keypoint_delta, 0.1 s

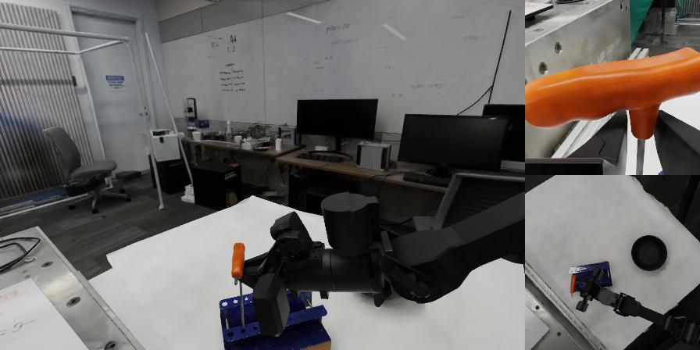R -43 275 337, -93 22 29, 31 8 95, 11. Camera 475, -1 32 95, 100 3 0

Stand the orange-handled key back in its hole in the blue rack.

R500505500503501511496500490
